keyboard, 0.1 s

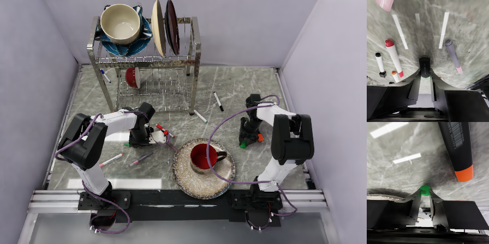R 297 936 445, -2 100 4, 97 3 -23, 25. L -196 940 436, 6 100 0, 0 0 -100, 26. Camera 956, 2 86 51, 100 -2 0

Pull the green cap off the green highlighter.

R> f1 s2 x25 L> s1 x26
